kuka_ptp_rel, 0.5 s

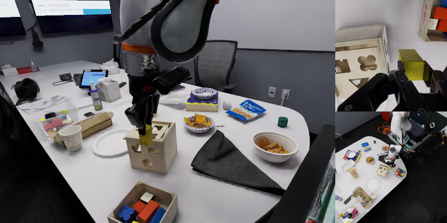R joints 13 16 17 -132 -14 154 21, 474 287 213, 10 3 -99, -34 94 0, 29. Camera 68 550 483, 68 -60 -42, -68 -73 -8

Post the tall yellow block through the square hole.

PTP_REL {A1 -5.52, A2 -0.57, A3 -0.60, A4 0.84, A5 2.58, A6 1.23, A7 -10.59}
GRIP(0.9)
